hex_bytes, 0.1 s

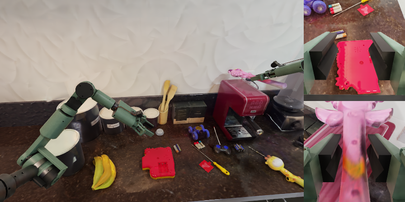R 566 317 740, -48 58 66, 81 0 59, 28. L -13 478 510, 74 67 0, 0 0 -100, 35. Base. Camera 690, -1 53 85, 100 1 0

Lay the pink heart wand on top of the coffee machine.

79A8218798047F9800FED8008008008008008008C7800800800
